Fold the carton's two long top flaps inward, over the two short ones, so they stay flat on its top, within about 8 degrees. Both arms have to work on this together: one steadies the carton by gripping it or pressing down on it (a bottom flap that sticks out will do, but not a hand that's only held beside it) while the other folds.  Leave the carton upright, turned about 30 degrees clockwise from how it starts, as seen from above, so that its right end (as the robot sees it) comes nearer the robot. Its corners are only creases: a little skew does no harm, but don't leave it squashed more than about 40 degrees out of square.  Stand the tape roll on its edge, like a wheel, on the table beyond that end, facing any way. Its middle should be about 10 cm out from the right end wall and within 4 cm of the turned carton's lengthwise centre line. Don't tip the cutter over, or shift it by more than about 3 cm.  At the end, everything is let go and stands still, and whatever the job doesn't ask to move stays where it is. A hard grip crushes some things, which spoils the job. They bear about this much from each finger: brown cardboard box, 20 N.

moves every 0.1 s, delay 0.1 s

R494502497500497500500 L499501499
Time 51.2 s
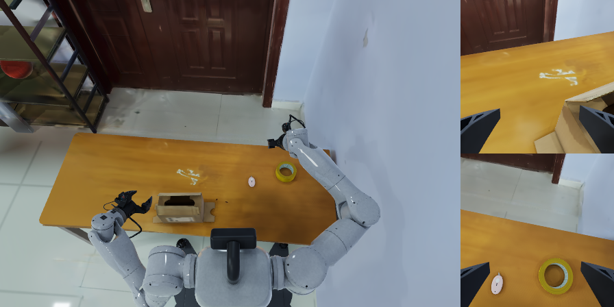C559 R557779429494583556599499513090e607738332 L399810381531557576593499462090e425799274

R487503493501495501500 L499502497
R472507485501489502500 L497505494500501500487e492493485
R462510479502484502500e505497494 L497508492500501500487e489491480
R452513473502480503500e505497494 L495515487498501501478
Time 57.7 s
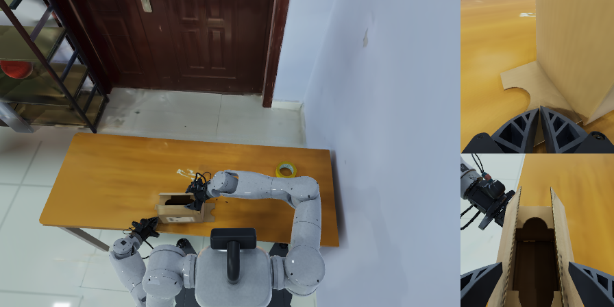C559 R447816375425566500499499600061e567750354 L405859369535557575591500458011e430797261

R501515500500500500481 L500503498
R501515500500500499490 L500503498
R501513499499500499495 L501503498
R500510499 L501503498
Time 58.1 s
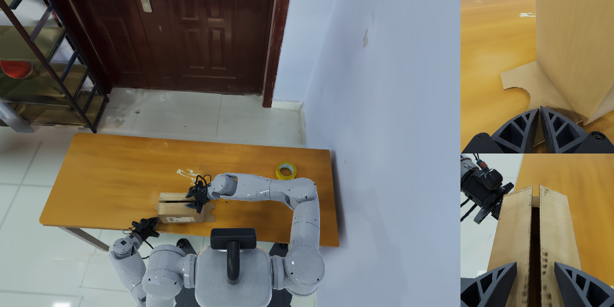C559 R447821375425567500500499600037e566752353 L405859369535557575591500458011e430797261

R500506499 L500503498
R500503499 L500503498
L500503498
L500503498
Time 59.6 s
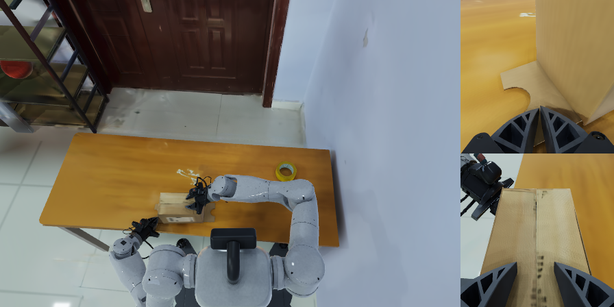C559 R446825375425566500499500600037e565754353 L405859369535557575591500458011e430797261

R500500500 L501503498
L501502498
L500502498
L500503498
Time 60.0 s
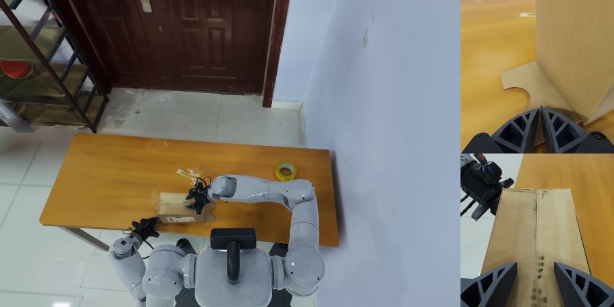C559 R446825375425566500499500600037e565754353 L405859369535557575591500458011e430797261

R502494502 L500499496
R503489504 L499495493
R506483516500500500492 L500486485
R510480526500500499492 L500478480
R513487538501502498484 L507480474
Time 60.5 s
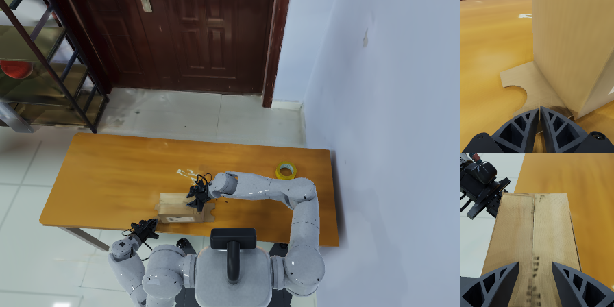C559 R447822376425566498498501600034e566753353 L405857366535558574591500458011e431796259

R514494542501502498488 L513483472
R512507538500501498486 L523487477
R511515534501501498492 L529490484
R506524519 L529495494
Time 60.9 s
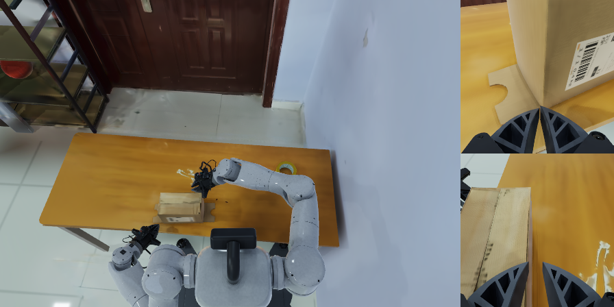C559 R453821393427569499500500600013e563749355 L411849356534558574591500458011e437792248

R502529507 L525498501
R500523499 L517498504
R500514499 L511498503
R502505496 L504498507
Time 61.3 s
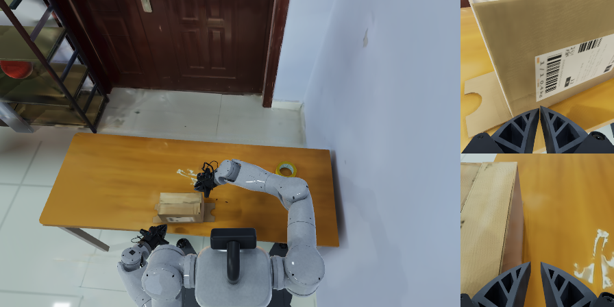C559 R455830396428569500500500600011e560753354 L420849356534558574591500458011e443792246

R505501492 L500498511
R508499489 L496498519
R509499487 L495499523
R510498488 L496497524
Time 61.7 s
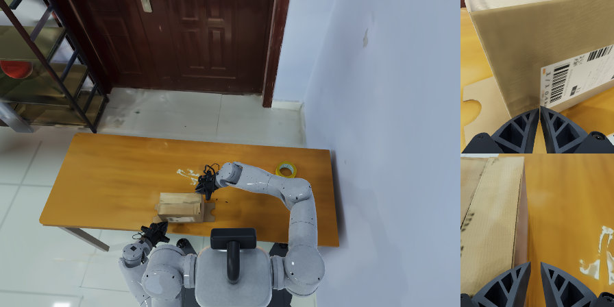C559 R457831393428569500500500600011e563753354 L420849361534558574591499458011e442793249

R511498489 L496497524
R510497491 L496498523
R510498492 L497498522
R508498493 L498497520
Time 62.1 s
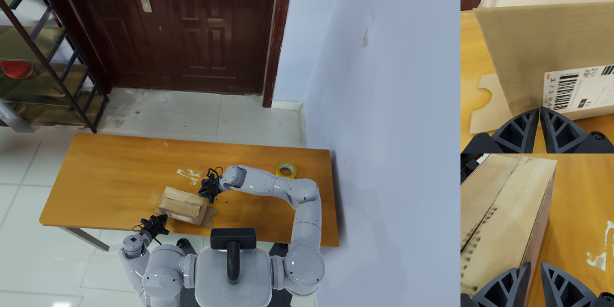C559 R460831389428569500500500600011e568753353 L419849368534558574591499458011e438796254

R507498494 L498497518
R505498495 L499498514
R504498496 L499498512
R502498498 L499498507
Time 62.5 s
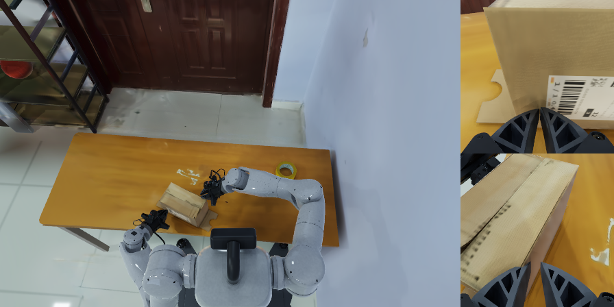C559 R463830386428569500500500600011e572752352 L418849375535558574591500458011e436798260

L499498503
hold
hold
hold
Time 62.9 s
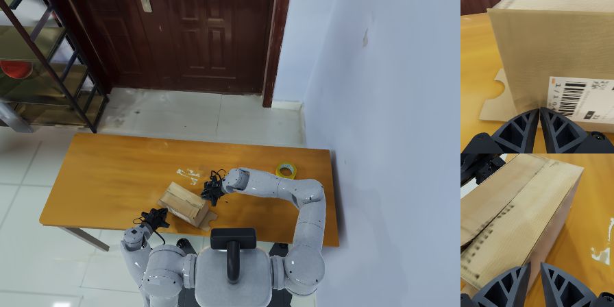C559 R463830385428569500500500600011e573752352 L418849377535558574591500458011e436798260

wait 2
R505495501500499498500 L496496495
R510491502 L492493491
R525484505501499494505 L480485482
R540482507501498490505 L472478477
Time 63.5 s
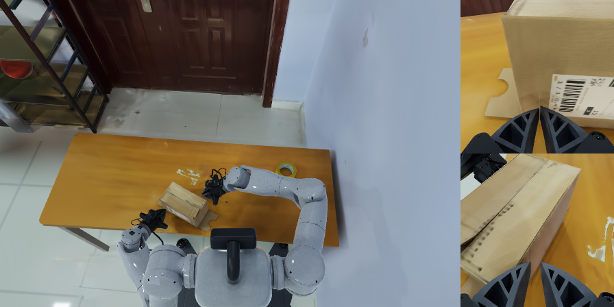C559 R467828386430572500499500600012e575749352 L416846374535557574591499458011e435797259

R551490515503497487511 L464473479500499501540
R558503518503496484508 L463471484500499501540
R561510519503496482512 L465472491500500501540
R562510522504497482508 L468475495500500501536
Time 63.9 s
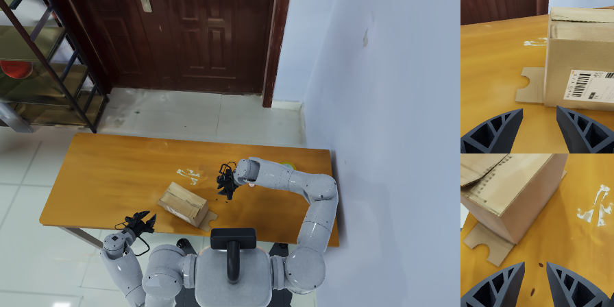C559 R487826391446584499493497600024e581739351 L402835367535557575591499458050e429794256

R562510522503497482512 L477484497500500500533
R562510521503497482508 L486490498500500500519
R562510522503497482512 L494495499500500500507
R561511520503496482508 L498498500
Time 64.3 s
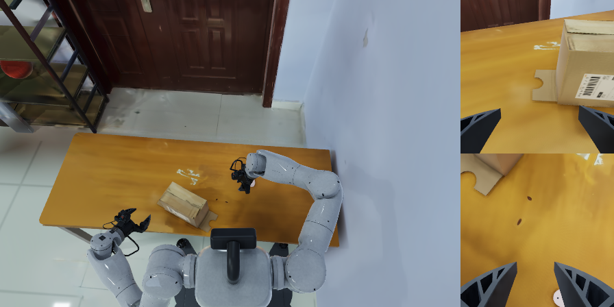C559 R513830399470595501487495599039e582732351 L394829366534557574591500458089e423792257

R560512521503496481506 Le494495495
R560513519503496480500 Le494494494
R560513519504496480500 L500502498
R560514519503496481500 L500501498
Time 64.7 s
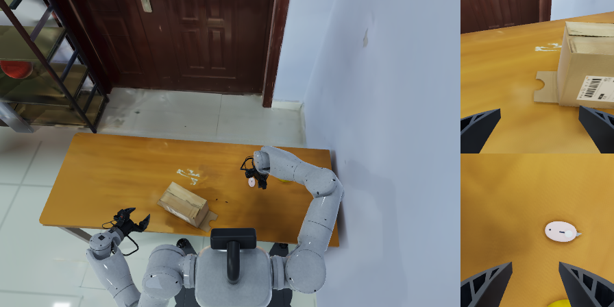C559 R538835407497600505480495598047e580729352 L394829366534557575591500458089e421791256

R559514519503496481500
R560515519503496480500
R558515517502496481500
R556515517503496481500
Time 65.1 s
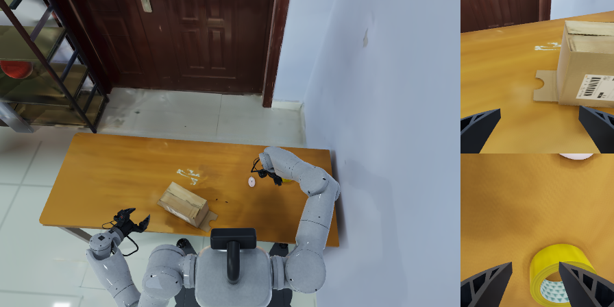C559 R562840415523597510472496596047e576730353 L394829366534557575591500458089e421791255

R546512514502497484500
R537510511502498488500
R524506508501498492500
R515504505501499495500e492505502 Le496496497
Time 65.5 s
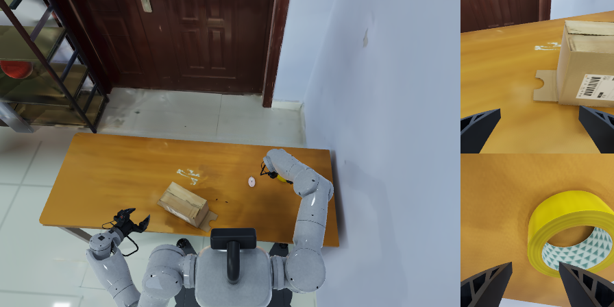C559 R580845421542590515468500595047e572735355 L394829366534557575591500458089e421791255

R506502503 Le496496497
R503500502
hold
hold
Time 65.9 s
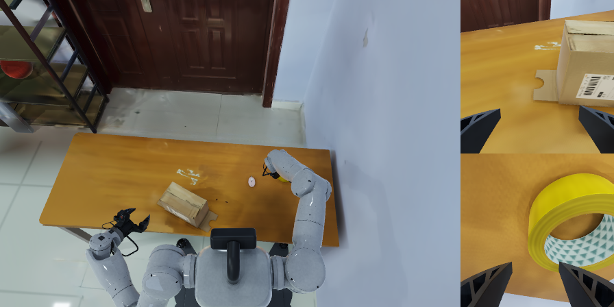C559 R583845422545588515468500595047e570736355 L394829366534557574591500458089e420790255

hold
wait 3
R495505498
R491509497
R493512497
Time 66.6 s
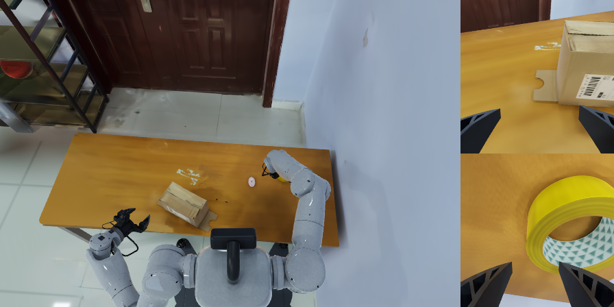C559 R582846421545588515468500595047e569737355 L394829366534557575591500458089e420790255

R497512499
R500516500499500500490
R499520500499499500490
R500518499500500500484
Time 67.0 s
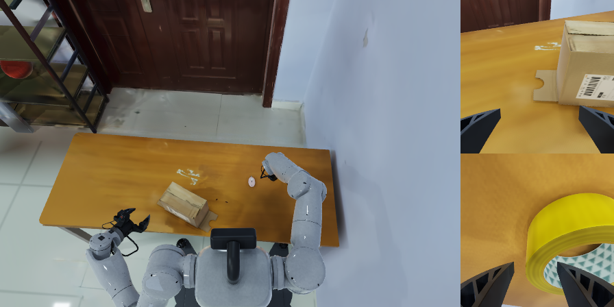C559 R581852421545588515467500594040e567742355 L394829366534557575591500458089e420790255

R499514499500500500489
R499507501500500500468
R499502501500500500473
R499500500500500500483
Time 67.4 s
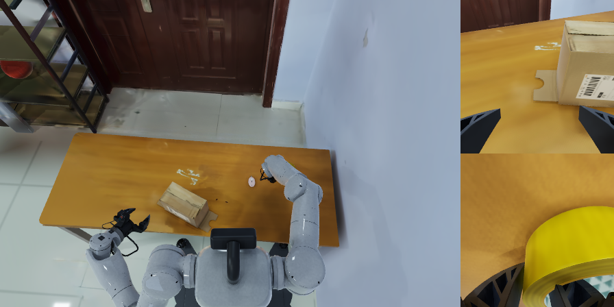C559 R581857421545588515467501594018e565747355 L394829366534557575591500458089e420790255

R499500499500500500483
R499500499500500500483
hold
hold
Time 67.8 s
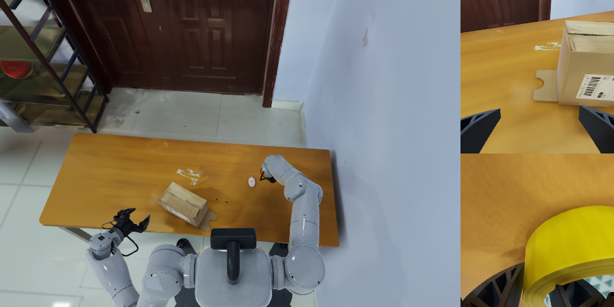C559 R581857421545588515467500594019e565747355 L394829366534557575591500458089e420790255

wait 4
R500494500500500502490
R500487500500501503490
R496476497499502506490
R491470492499502508490
R477476479498503515490
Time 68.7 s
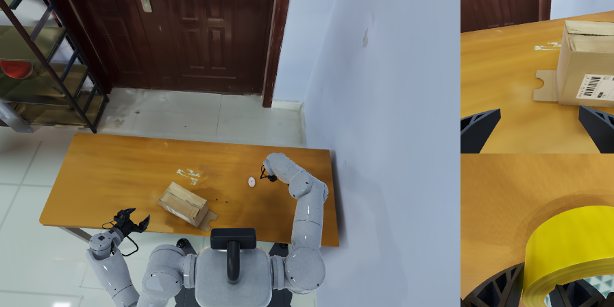C559 R579851419539591514468500595019e571740354 L394829366534557575591500458089e420790255

R464485466497504521490
R456490459496504524490
R454490458496505525490
R453490458496505525490
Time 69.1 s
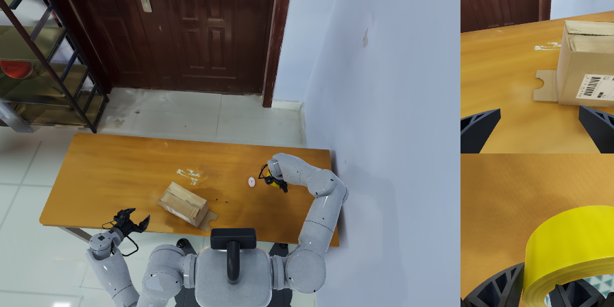C559 R563845406511599508474495596019e584729349 L394829366534557575591500458089e420790255

R453490458496505525490
R452491458496504526490
R452492458496504526490
R452495458496505523490
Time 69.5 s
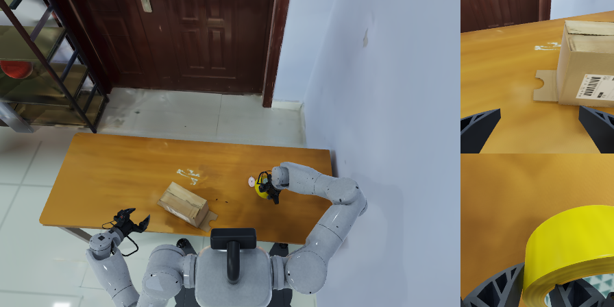C559 R543841389475597503482493598018e598729341 L394829366534557575591500458089e420790255

R451497458496505522490
R450499459496503521490
R451500459496503520490
R450501460496504520490
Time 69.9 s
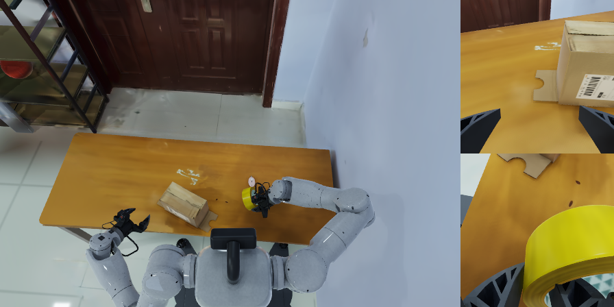C559 R523840372446584501490493599018e605735335 L394829366534557575591500458089e420790255

R449502459496504520490
R450502459496503520490
R450502459495503520490
R456503465496503517490
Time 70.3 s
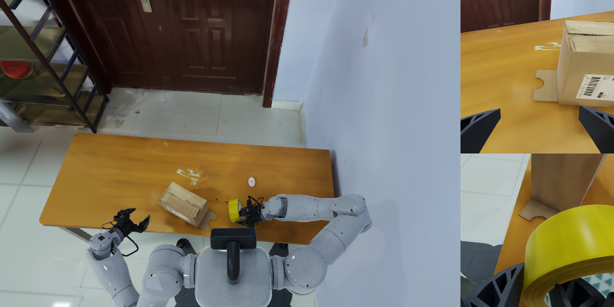C559 R502841357424565501498496600018e605745333 L394829366534557575591500458089e420790255

R461503469497502515490
R472510481498501511490
R482519491498501507490
R491520500499501503490
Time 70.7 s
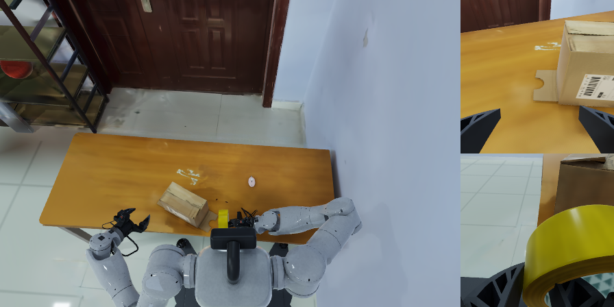C559 R488843346413549501501499600018e600755335 L394829366534557575591500458089e420790255

R495517501499500502490
R498512503
R500510501
R500505500
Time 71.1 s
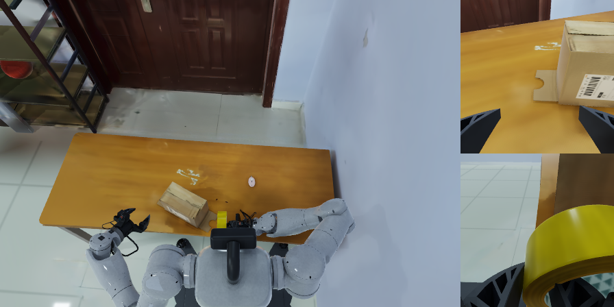C559 R486849347412547501502500600018e597760336 L394829366534557575591500458089e420790255

hold
hold
hold
R500501500500500500529
R500501500500500500529
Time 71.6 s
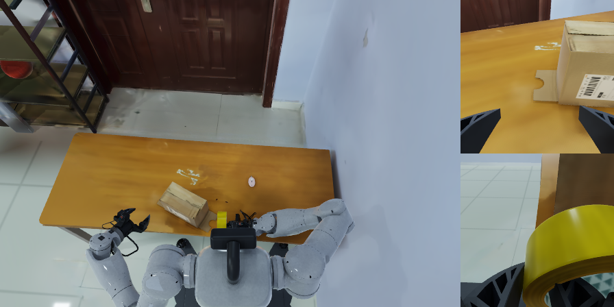C559 R486850347412547501501500600021e596761336 L394829366534557575591500458089e420790255

R500501500500500500523
R500500500500500500505
hold
hold
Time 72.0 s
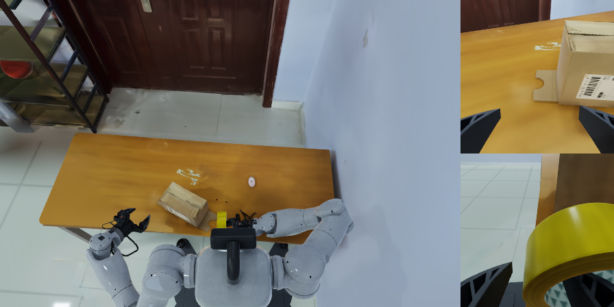C559 R486850347412547501501500600046e597761336 L394829366534557575591500458089e420790255

hold
R506498500
R513496500
R523494500
R530492500
R533488503500501500512
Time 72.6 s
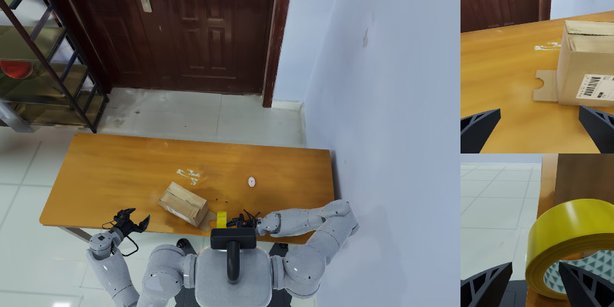C559 R492848347411546501501500600046e600758333 L394829366534557575591500458089e420790255

R533485506500501500512
R529482510500500500531
R526481513501500499525
R518485511501501500521
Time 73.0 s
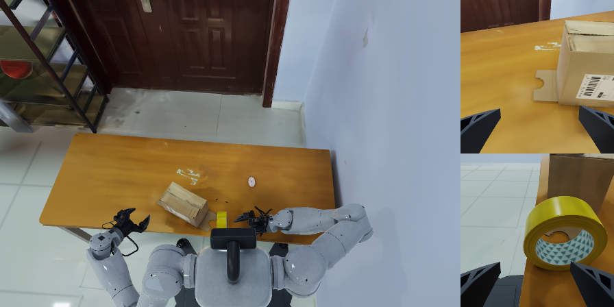C559 R504842349412547500501500600075e608751327 L394829366534557575591500458089e420790255

R512491507500501500509
R505496502499500500505
R501498501
hold
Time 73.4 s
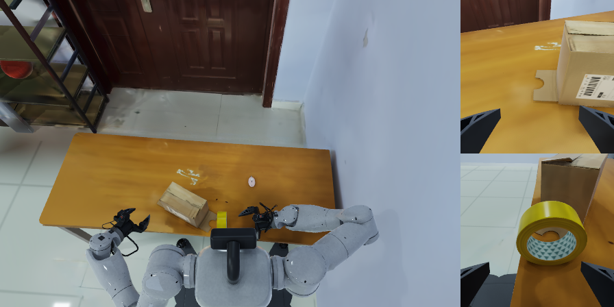C559 R508839351412547501501500600090e611748325 L394829366534557575591500458089e420790255

hold
hold
hold
hold
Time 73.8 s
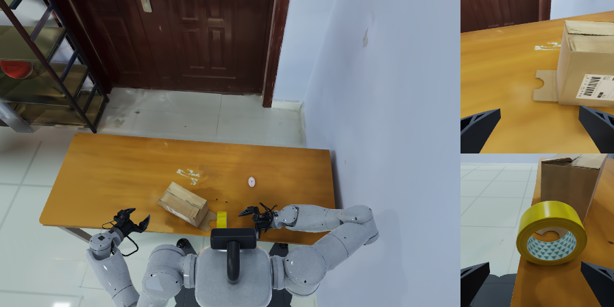C559 R508839352412547501501500600090e611748325 L394829366534557575591500458089e420790255

hold
hold
hold
hold
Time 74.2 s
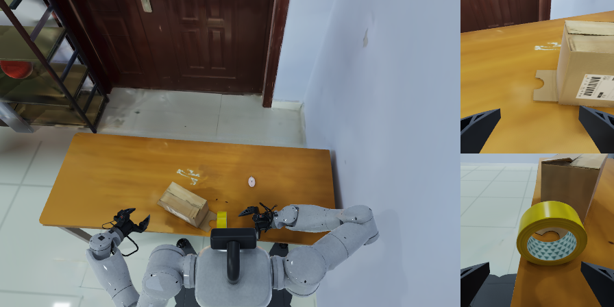C559 R508839351412547501501500600090e611748325 L394829366534557575591500458089e420790255

hold
hold
hold
hold
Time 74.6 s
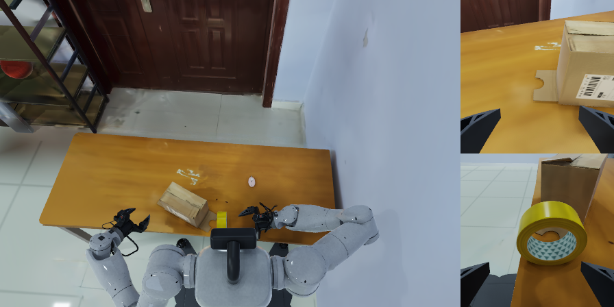C559 R508839351412547501501500600090e611748325 L394829366534557575591500458089e420790255

done
